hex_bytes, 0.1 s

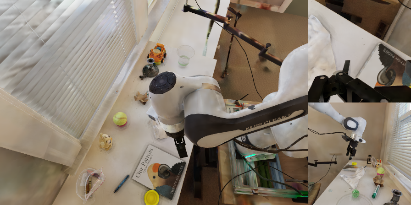R 105 663 160, 25 95 -18, 14 -22 -97, 88. Camera 799, 0 89 45, 100 -1 0

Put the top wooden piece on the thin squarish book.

7B87647D882B7E67ED739
